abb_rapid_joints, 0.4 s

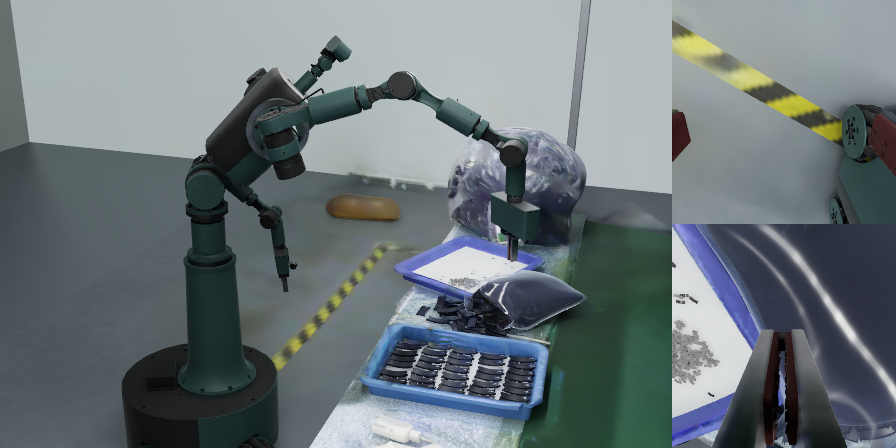R joints 64 74 72 45 15 61 -41, 810 -509 124, 4 0 -100, 23 -97 1, 2. L joints -82 -89 105 -103 18 46 -22, 300 412 -334, 10 1 -99, 2 -100 -1, 86. Base. Camera 148 -2238 864, 12 93 -34, 99 -13 0
T_ROB_R: MoveAbsJ [64.0,73.6,72.4,45.4,14.6,61.1,-41.1], vmax, fine, tool0;
T_ROB_R: g_MoveTo 1.9;
T_ROB_L: MoveAbsJ [-82.5,-89.0,105.2,-102.7,18.2,45.9,-22.5], vmax, fine, tool0;
T_ROB_L: g_MoveTo 86.0;
Set_base [0.0,0.0,0.0];

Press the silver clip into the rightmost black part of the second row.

T_ROB_R: MoveAbsJ [64.6,52.3,66.1,41.3,14.7,61.7,-46.4], vmax, fine, tool0;
T_ROB_R: g_MoveTo 0.0;
